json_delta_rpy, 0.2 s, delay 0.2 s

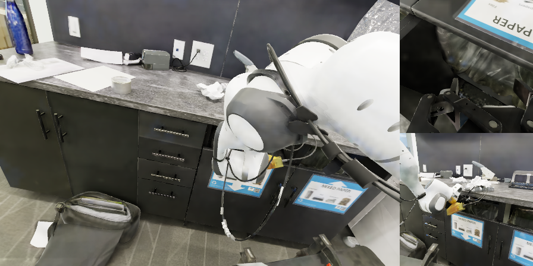R 668 -125 -124, 60 -57 -56, 27 80 -53, 88. Camera 26 377 372, 80 -26 -54, -18 -97 18

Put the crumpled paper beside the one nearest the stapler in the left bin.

{"arm": {"position": {"x": -12.2, "y": 27.6, "z": 24.7}, "rotation": {"roll": 5.5, "pitch": 0.3, "yaw": -0.6}}}
